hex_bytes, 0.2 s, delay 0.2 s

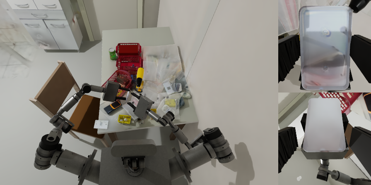R -49 1015 574, -69 20 69, -34 76 -56, 71. L -90 1037 625, 89 45 7, 33 -76 56, 67. Camera 1242, 1 85 53, 100 -1 0

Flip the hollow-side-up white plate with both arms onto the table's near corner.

7FA7F98088008027FD019800800800800800800A3E
